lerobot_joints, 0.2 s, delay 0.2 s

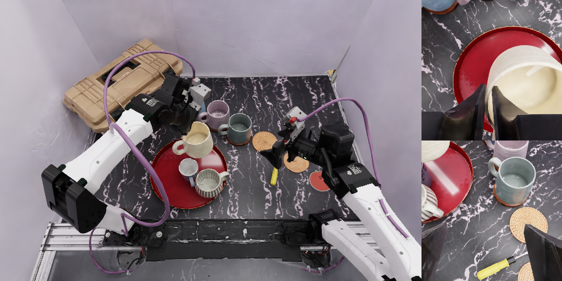R joints 16 43 37 -16 -30 -11, 240 -155 224, 64 70 -33, 74 -67 0, 90. L joints -32 86 81 -50 0 7, 308 115 214, 49 -31 -81, -61 -79 -7, 6. Camera -126 22 852, 51 2 -86, 0 -100 -3
{"right_j1.pos": 16.0, "right_j2.pos": 43.2, "right_j3.pos": 36.7, "right_j4.pos": -15.7, "right_j5.pos": -30.1, "right_j6.pos": -11.0, "right_grip.pos": 99, "left_j1.pos": -32.0, "left_j2.pos": 85.6, "left_j3.pos": 81.5, "left_j4.pos": -49.9, "left_j5.pos": 0.4, "left_j6.pos": 7.2, "left_grip.pos": 7}

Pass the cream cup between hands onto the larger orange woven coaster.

{"right_j1.pos": 22.4, "right_j2.pos": 49.4, "right_j3.pos": 34.2, "right_j4.pos": 0.4, "right_j5.pos": -29.3, "right_j6.pos": -6.5, "right_grip.pos": 100, "left_j1.pos": -37.6, "left_j2.pos": 95.3, "left_j3.pos": 91.3, "left_j4.pos": -47.7, "left_j5.pos": -2.2, "left_j6.pos": 4.5, "left_grip.pos": 0}
